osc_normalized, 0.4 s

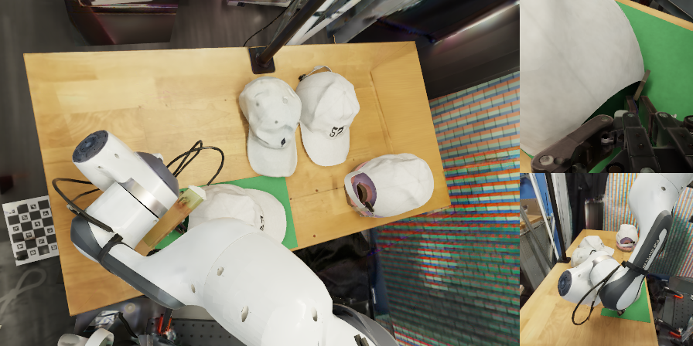R 385 151 22, -31 -60 -74, -81 58 -14, 7. Camera 383 292 886, 19 -35 -92, 15 -91 38

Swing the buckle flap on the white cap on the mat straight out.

[0.002, -0.004, -0.001, 0.005, -0.001, 0.004, 1.00]
